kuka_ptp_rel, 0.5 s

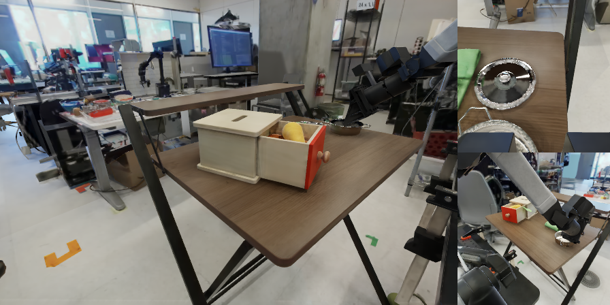R joints -29 140 91 10 -24 -18, 539 -230 21, 82 2 -58, 2 -100 -1, 9. Camera 282 557 234, 68 -62 -39, -69 -72 -3

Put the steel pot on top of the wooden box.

PTP_REL {A1 1.25, A2 -10.76, A3 -1.11, A4 -8.21, A5 1.16, A6 1.47}
GRIP(0.0)
